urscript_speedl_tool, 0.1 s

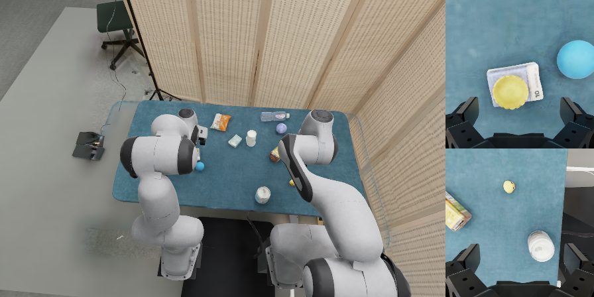R 329 946 475, 1 100 -1, -6 -1 -100, 85. L -152 1184 670, 0 100 0, -8 0 -100, 85. Camera 1265, 1 87 50, 100 -1 0

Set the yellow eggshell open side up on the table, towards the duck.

speedl(in_tool([0.000, 0.000, 0.000, 0.00, 0.00, 0.00]), a=5) # right
rq_move(0) # right
speedl(in_tool([-0.001, -0.017, 0.027, 0.00, 0.00, 0.00]), a=5) # left
rq_move(0) # left
